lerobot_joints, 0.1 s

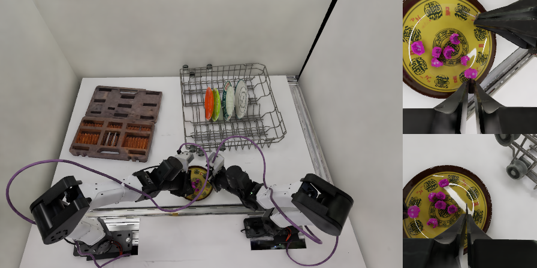R joints 47 71 7 40 0 0, 207 -83 54, 62 67 -40, 73 -68 0, 2. L joints -58 86 39 0 7 -35, 154 -16 63, 26 -63 -73, -50 -73 46, 10. Camera -166 -9 984, 52 -7 -85, -10 -99 2
{"right_j1.pos": 47.2, "right_j2.pos": 71.4, "right_j3.pos": 6.8, "right_j4.pos": 40.4, "right_j5.pos": 0.2, "right_j6.pos": 0.1, "right_grip.pos": 3, "left_j1.pos": -58.1, "left_j2.pos": 85.9, "left_j3.pos": 38.9, "left_j4.pos": -0.3, "left_j5.pos": 6.9, "left_j6.pos": -35.4, "left_grip.pos": 12}

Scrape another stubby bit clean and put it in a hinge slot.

{"right_j1.pos": 51.5, "right_j2.pos": 64.2, "right_j3.pos": 4.9, "right_j4.pos": 32.7, "right_j5.pos": 0.2, "right_j6.pos": 0.3, "right_grip.pos": 0, "left_j1.pos": -58.1, "left_j2.pos": 85.9, "left_j3.pos": 38.9, "left_j4.pos": -0.3, "left_j5.pos": 6.9, "left_j6.pos": -35.4, "left_grip.pos": 0}
